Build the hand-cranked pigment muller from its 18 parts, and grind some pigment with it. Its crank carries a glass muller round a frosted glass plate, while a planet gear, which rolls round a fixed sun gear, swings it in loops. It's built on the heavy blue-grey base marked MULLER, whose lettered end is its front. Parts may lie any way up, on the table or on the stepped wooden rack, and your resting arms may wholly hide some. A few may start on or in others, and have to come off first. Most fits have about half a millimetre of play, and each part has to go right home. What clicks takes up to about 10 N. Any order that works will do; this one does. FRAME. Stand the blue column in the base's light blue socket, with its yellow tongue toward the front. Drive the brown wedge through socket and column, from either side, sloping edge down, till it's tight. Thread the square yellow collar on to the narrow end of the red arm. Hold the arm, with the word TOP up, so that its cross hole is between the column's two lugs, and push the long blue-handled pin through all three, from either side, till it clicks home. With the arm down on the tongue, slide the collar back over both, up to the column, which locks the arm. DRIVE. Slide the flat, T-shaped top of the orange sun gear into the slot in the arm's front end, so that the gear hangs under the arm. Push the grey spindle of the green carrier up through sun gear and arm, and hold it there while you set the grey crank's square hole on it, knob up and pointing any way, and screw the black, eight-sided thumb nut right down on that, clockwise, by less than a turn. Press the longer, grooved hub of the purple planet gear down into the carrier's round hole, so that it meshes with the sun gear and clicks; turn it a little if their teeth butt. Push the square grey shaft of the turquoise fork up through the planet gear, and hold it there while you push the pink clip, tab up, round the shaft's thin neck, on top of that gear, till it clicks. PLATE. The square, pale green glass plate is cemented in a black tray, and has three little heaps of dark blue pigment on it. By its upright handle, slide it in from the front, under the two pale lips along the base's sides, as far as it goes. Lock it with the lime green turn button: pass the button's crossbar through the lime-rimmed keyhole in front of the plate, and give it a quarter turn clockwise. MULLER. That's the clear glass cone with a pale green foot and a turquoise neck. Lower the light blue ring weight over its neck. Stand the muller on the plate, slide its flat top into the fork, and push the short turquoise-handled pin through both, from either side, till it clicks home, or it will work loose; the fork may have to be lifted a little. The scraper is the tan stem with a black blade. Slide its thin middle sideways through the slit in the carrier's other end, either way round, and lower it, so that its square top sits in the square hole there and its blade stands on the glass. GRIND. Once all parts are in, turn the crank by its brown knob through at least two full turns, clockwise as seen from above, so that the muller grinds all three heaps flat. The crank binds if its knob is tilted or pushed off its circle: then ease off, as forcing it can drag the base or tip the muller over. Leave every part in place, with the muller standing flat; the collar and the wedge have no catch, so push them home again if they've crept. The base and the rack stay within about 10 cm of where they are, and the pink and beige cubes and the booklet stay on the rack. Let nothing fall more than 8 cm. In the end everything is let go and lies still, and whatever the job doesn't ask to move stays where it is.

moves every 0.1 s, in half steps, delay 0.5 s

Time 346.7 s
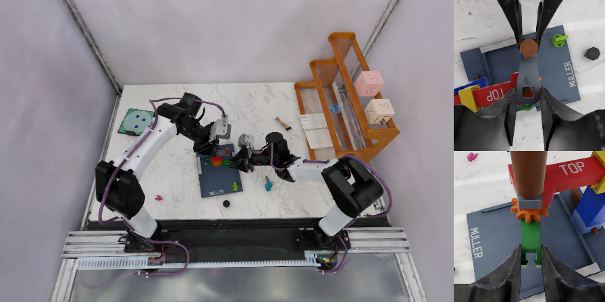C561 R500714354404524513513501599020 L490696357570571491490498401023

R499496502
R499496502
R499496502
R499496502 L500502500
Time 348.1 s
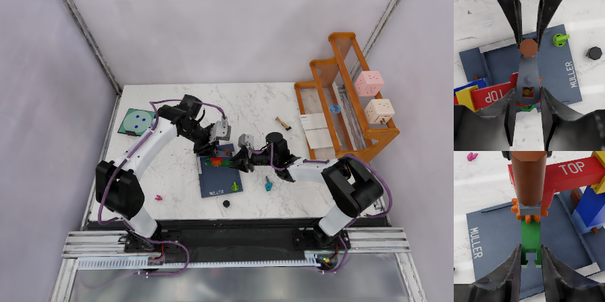C561 R500714355404524513513501599020 L491697357571570492490499401023

R497496501 L500500500500500500490
R497496501 L500500500
R497496501
R499496502
R499496502 L500504500
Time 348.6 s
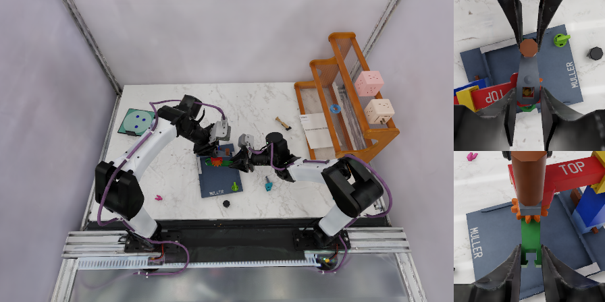C561 R500714355404524513514501599020 L491697357571570493490500401023

R499496502 L500510500
R499496502 L500512500
R499496502 L500518500
R499494502 L500500500
R499494502 L500500500500500500490
R499494502 L500498500
R497494501 L497496501
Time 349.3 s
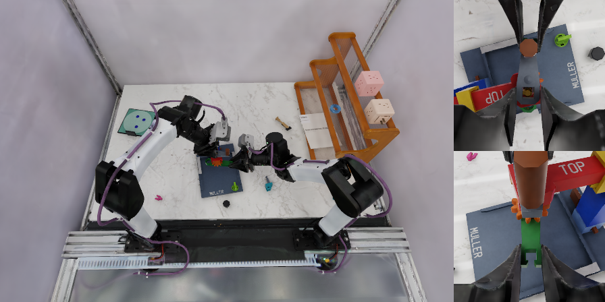C561 R500714355404524513514501599020 L491698357571570493490500401023

R497494501 L497494501
R497494501 L496494499
R498494503 L496492499
R498494503 L496490499
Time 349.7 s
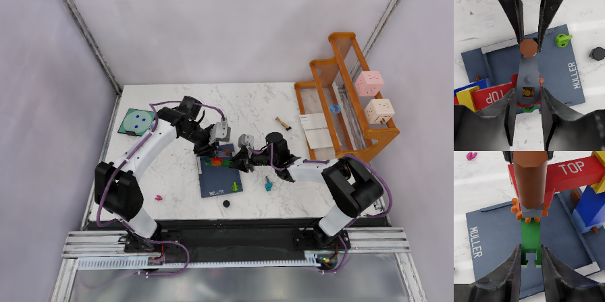C561 R500714355404524513514501599020 L491698357571570493489501401023

R499494502 L493488500
R499494502 L493486500
R499494502 L491486499
R499494502 L493486500
R497496501 L494486501497502501490
R497496501 L496486502
R497496501 L497488498494504498490
R498496503 L498488492491502499490
R499496504 L493492485490500500490
R498496503 L489494480486498503490
R499496502 L481498485487498505490
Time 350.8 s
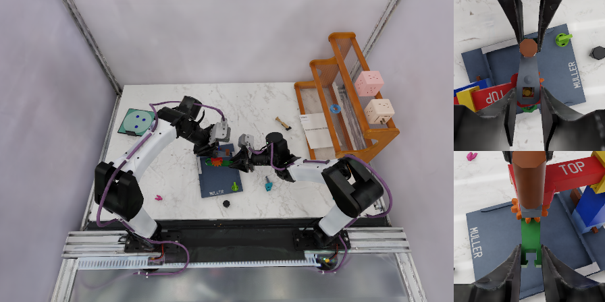C561 R500714355404524513514501599020 L491698357571570493488501401023

R499496502 L478502487487496508490
R498496503 L476502496492494509490
R498496503 L479500502497494508490
R499496502 L481498504497496508490
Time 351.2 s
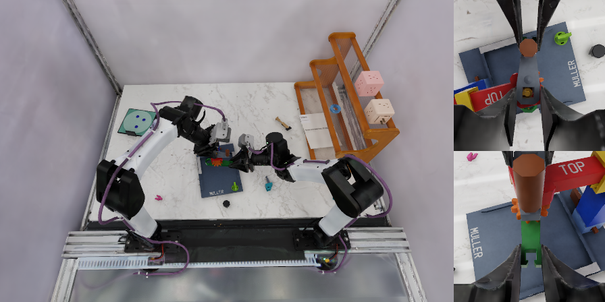C561 R500714354404524513514501599020 L491699357570571491487500401023

R498496503 L485496507499496504490
R498496503 L489494509501496503490
R499496502 L489494512503496502490
R499496504 L491496503499498502490
R498496503 L491496496496498502490
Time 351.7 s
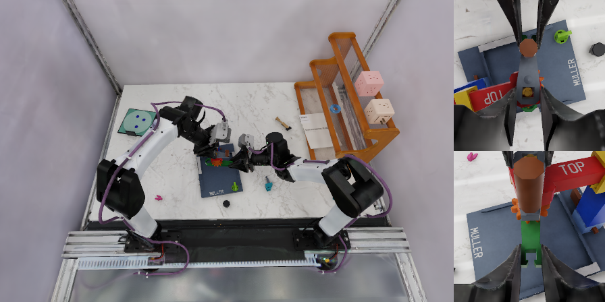C561 R500714354404524513514501599020 L490699357569571491487500401023

R499496502 L490496493493498503490
R499496502 L492496494493498503490
R498496503 L489496495494498501490
R499496502 L489496495494498501490
R499496502 L489496495494498501490
R498496503 L492496494494498501490
R499496502 L492496494
R499496502 L492496497
R498496503 L494496498
R499496502 L495496497
R499496502 L495496497
R499496502 L495496497
R499496502 L495496497
R499496502 L498490499497500498490
R501496503 L500486500497502493490
R499496502 L502488494495502494490
L502494487493502495490
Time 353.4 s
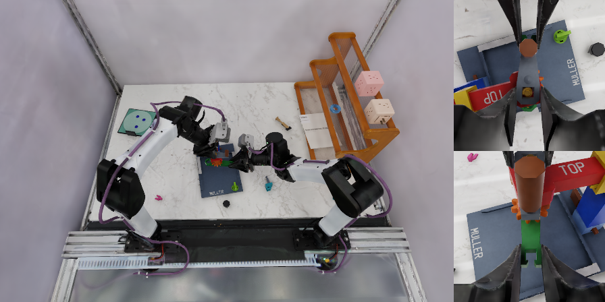C561 R500714354404524513513501599020 L490699357570571491487499401023

R499496502 L496504485493500503490
R501496503 L491510482491498506490
R499496502 L483512486492498509490
L478516490492496512490
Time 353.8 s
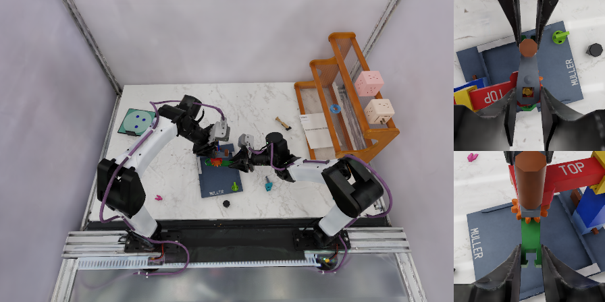C561 R500714354404524513513501599020 L490698357571570489487498401023

L480514498498496510490
R499496502 L481514506502496511490
R501498503 L482514509502496511490
R499498502 L485512511504496508490
R499496502 L491508513505498506490
L491508513505498506490
R499496502 L490510508503498507490
L492510502501498506490
L490512498498498506490
R499496502 L490512498498498506490
L491512499498498506490
L491512499498498506490
R501498503 L491512499498498506490
L491512499498498506490
L491512499498498506490
L491512499498498506490
L491510499498498506490
L491510499498498506490
L491510499498498506490
L492510497
L497508501501498503490
L502506501502500501490
R499496502 L505504503503500499490
L508502506505502496490
L512500508506502495490
L516500511507502493490
L520498514508504491490
L523496516510504490490
R499496502 L523496516510504490490
L523496516510504490490
L522496513510504490490
L521496512510504490490
L521496512510504490490
L521496512510504490490
L521492512510504490490
L521490512508504491490
L519488511508504491490
L516486511508504491490
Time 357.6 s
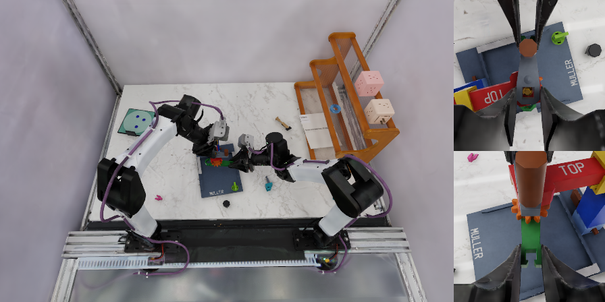C561 R500714354404524513513501599020 L490699357571570489487498401023

L514488512508502491490
L514488512507502493490
L514488512507502493490
L512488511507502493490
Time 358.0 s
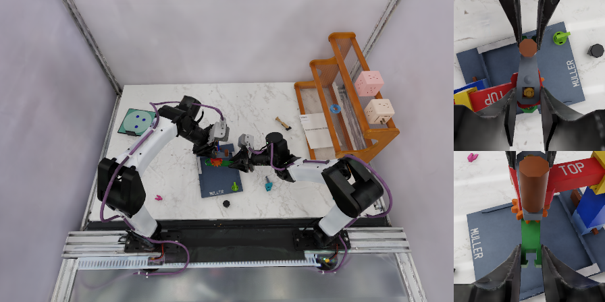C561 R500714354404524513513501599020 L490699358571569489487498401023

L511490512506502495490
L511490512506502495490
L510490510506502495490
L510490510506502495490
L508490510506500495490
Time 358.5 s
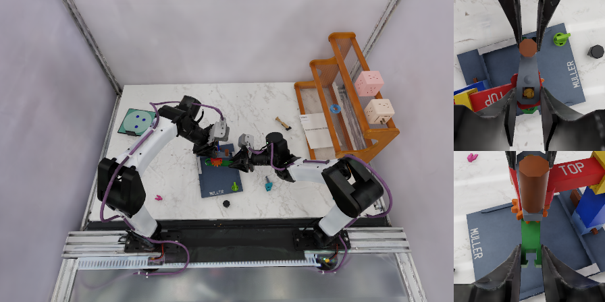C561 R500713355404524513513501599020 L490699358572568489487499401023

L509490508505500496490
L501494506504500498490
L496496502500500500490
L491498499499500502490
L488498496498498503490
L487498494498496503490
L487500494498494503490
L488500492498494503490
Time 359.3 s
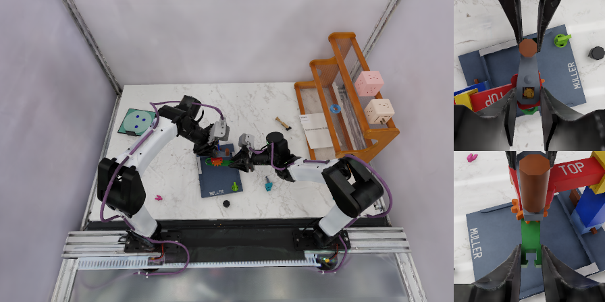C561 R500713355404524513514501599020 L491699358572568490487499401023

L487500491498494503490
L487500491498500503490
L487502491499508504490
L486502493499508504490
L487502494499508504490
L487504494497502505490
L489504495497496505490
L489506495497496505490
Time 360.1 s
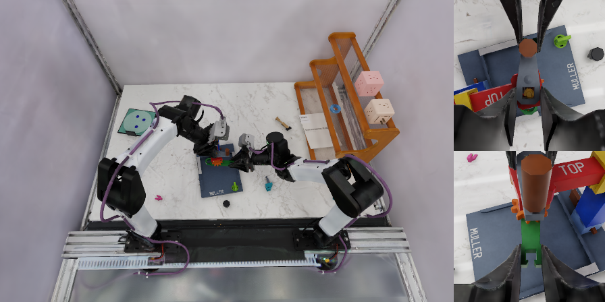C561 R500713355404524513514501599020 L491699358572568490488498401023

L489506495497496505490
L488506496497496505490
L488506496498496503490
L488506496
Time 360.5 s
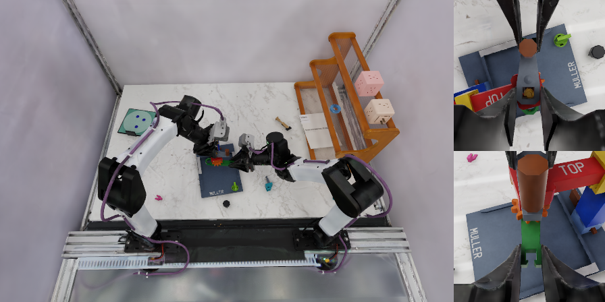C561 R500713355404524513514501599020 L491699358572568489485499401023

L489506495
L490504493
L490504493
L491504492
L491504492
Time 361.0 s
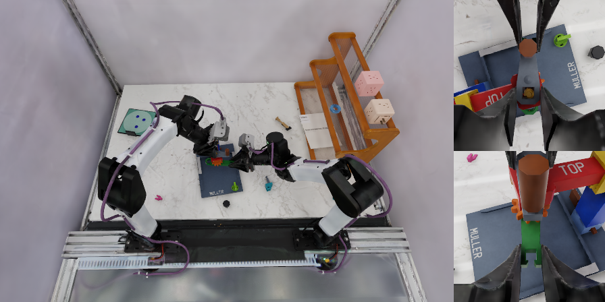C561 R500713355404524513514501599020 L491699358572568489486499401023

L490504493
L493504493
L493502493497500505490
L493502493497500505490
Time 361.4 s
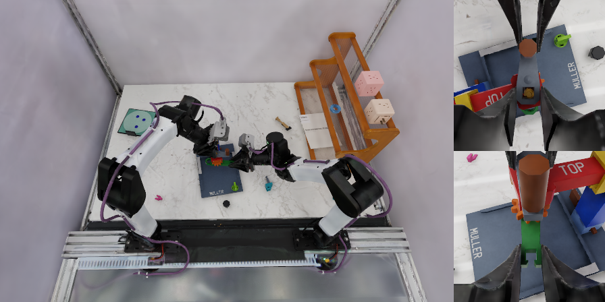C561 R500713355404524513514501599020 L491699358572568489486499401024

L492502494
L493502493
L493502493
L492502494
L495502494
L495500494
L496500495
L498500496
L498500496
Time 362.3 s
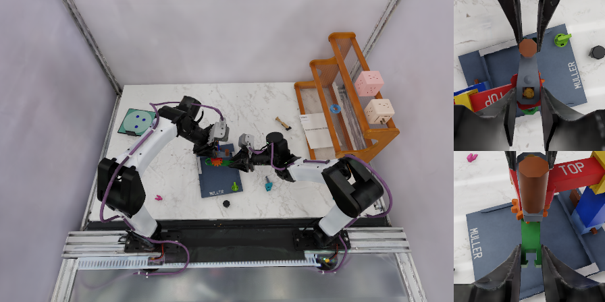C561 R500713355404524513514501599020 L490700358572569489486499401024

hold
L498502499497496501490
L498504499499492502490
L500506500499492502490
L498510499498494503490
L499512497498502503490
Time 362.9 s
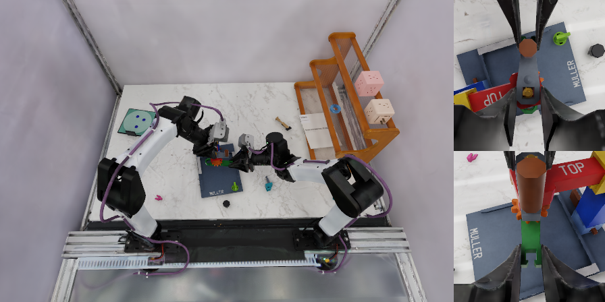C561 R500713355404524513513501599020 L490700357572569489486499401024

L499514497498508503490
L498516496498508503490
L499516497498506503490
L501516498496502502490
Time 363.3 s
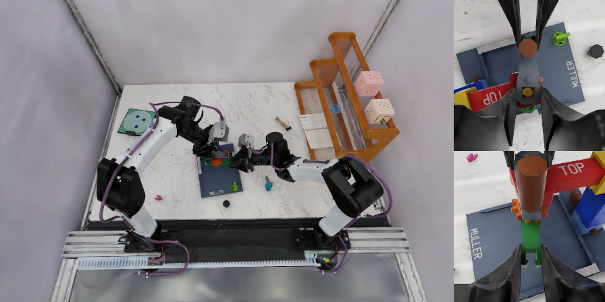C561 R500713355404524513513500599020 L490699357572569490488498401024

L500518500496496502490
L500518500
L499518497
L499518497495498504490
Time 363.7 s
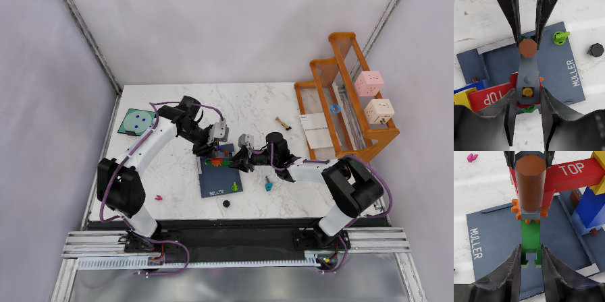C561 R500713355404524513513500599020 L490699357571569489485499401024

L499518497495498504490
L499518497
L498518496
L497516498
L497514498
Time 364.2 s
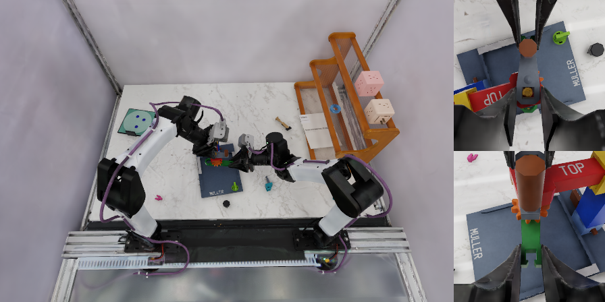C561 R500713355404524513513500599020 L490699357571569489486499401024

L497510498
L497508498
L497508498
L496506499
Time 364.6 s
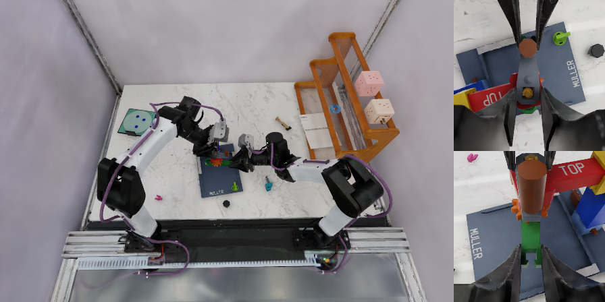C561 R500713355404524513513500599020 L490700357572569489486499401024

L496504499
hold
hold
L496492499
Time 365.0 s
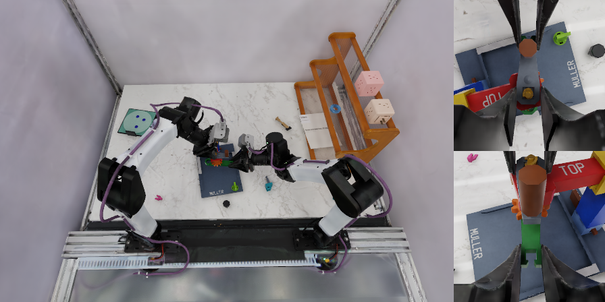C561 R500713355404524513513500599020 L490701357571569489487498401024

L493484500
L493484500500498500514
L493484500500500500514
L493484500500500500513
L498482499
L503482499
L504482501502500494500
L506482502502500494500
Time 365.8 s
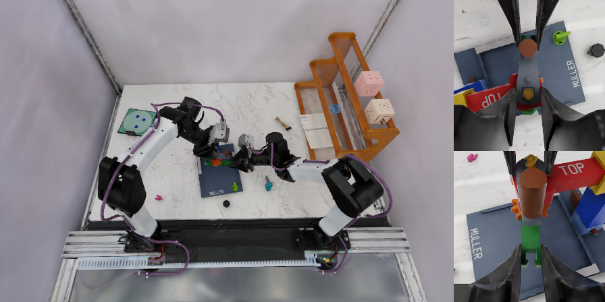C561 R500713354404524513513500599020 L489702358570571489487497401035

L507482505503502492500
L508484506503502492500
L510484507506502492500
L513488506506502492500
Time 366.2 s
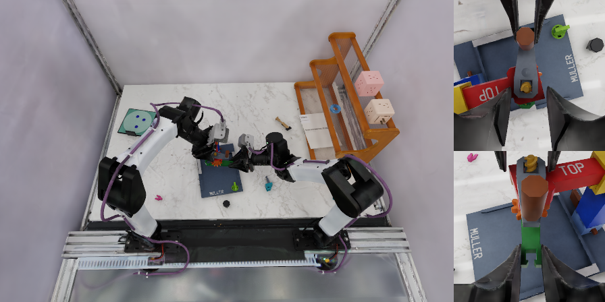C561 R500713355404524513513500599020 L488702357569572488488496401036

L511490505505502493500
L511490505505502493500
L511490505505502493500
L509490504505502493500
